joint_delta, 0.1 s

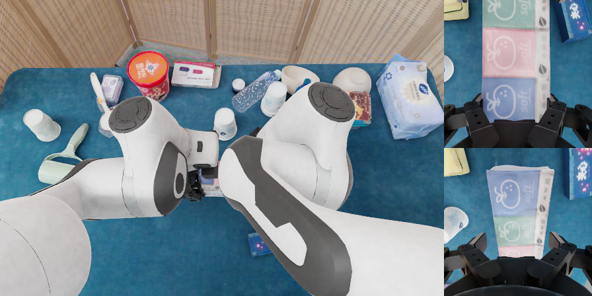R joints 15 0 7 -139 23 140 44, 448 -26 178, -3 26 -97, -99 -11 0, 85. L joints -17 -1 -1 -147 -28 149 46, 434 82 137, 1 -26 -97, -100 -9 1, 66. Camera 236 9 848, 36 4 -93, 11 -99 0

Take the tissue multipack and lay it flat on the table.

R500495500498500499501500 L498494501495500500499459
